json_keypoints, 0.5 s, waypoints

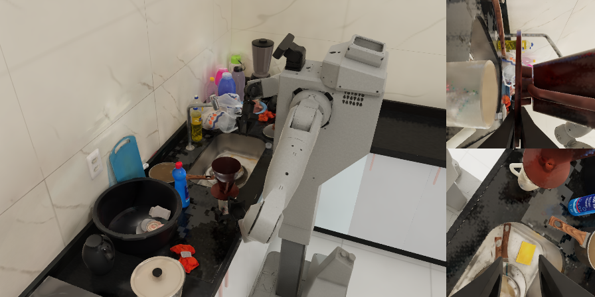R 325 -62 485, -1 51 -86, 81 51 29, 34. L 284 212 305, 69 -72 1, -3 -2 100, 5. Camera -195 1475 1504, 31 -76 -56, -93 -38 0
{"right": {"points": [326.1, -122.6, 588.3, 302.9, -75.5, 477.1, 346.3, -48.1, 492.6]}, "left": {"points": [201.5, 299.2, 304.2, 284.0, 212.3, 317.8, 284.8, 212.7, 292.5]}}

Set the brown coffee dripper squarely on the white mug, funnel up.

{"right": {"points": [326.2, -122.8, 588.3, 302.8, -75.8, 477.0, 346.5, -48.2, 492.6]}, "left": {"points": [199.8, 296.2, 299.3, 281.9, 208.8, 309.6, 282.0, 208.8, 289.6]}}
